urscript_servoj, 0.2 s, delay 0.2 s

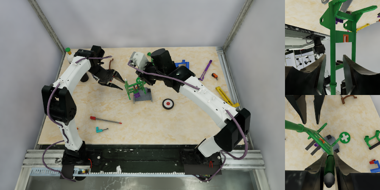R joints 41 86 85 -35 -13 -26, 319 -14 276, 46 69 -55, 88 -41 22, 12. L joints -14 109 99 -76 37 -74, 326 94 191, -9 -60 -80, 87 -43 23, 34. Camera -158 -46 946, 49 4 -87, 1 -100 -4
servoj([0.7181, 1.4966, 1.4916, -0.6024, -0.2261, -0.4487]) # right
rq_move(221) # right
servoj([-0.2403, 1.9033, 1.7309, -1.3234, 0.6483, -1.2930]) # left
rq_move(158) # left

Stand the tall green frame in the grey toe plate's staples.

servoj([0.6779, 1.5728, 1.6476, -0.7710, -0.1950, -0.3372]) # right
rq_move(255) # right
servoj([-0.2381, 1.8317, 1.7074, -1.3042, 0.5500, -1.2141]) # left
rq_move(157) # left
